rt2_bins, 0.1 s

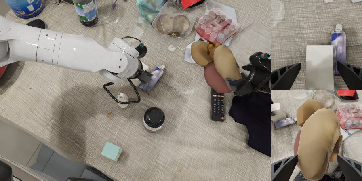R 545 -310 193, 25 51 -82, 89 -45 0, 67. L 467 -13 66, 34 -6 -94, -17 -99 0, 73. Camera 137 -177 951, 28 15 -95, 46 -89 0

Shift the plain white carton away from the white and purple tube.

0 128 128 128 128 128 128 182 128 128 127 128 128 128 50
